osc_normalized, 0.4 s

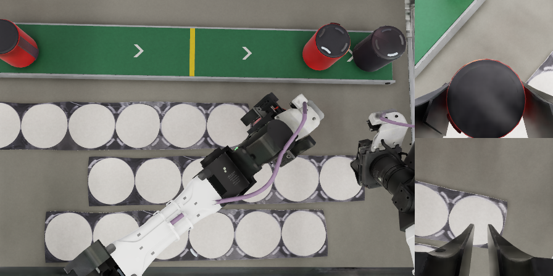R 331 -377 91, 48 10 -87, 19 -98 -1, 19. L 411 -196 105, 54 -61 -58, -75 -66 0, 80. Camera 303 -12 878, 10 -3 -99, 1 -100 3

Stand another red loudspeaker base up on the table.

[0.000, 0.000, 0.000, 0.000, 0.000, 0.000, 0.61, -0.005, -0.008, -0.069, -0.004, -0.002, -0.026, -0.31]
